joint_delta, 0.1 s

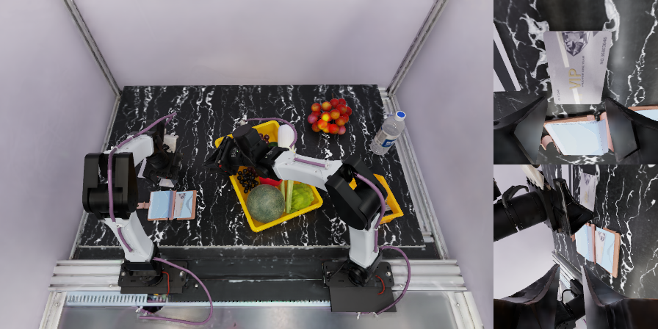R joints 48 111 75 3 -15 71, 302 143 143, 35 78 -52, -6 -54 -84, 23. L joints 0 105 64 -39 1 10, 317 312 17, 16 -2 -99, -16 -99 -1, 64. Camera -172 14 963, 50 1 -86, 0 -100 -1

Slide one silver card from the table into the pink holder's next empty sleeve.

R500503503494501499501 L500504497511504501499
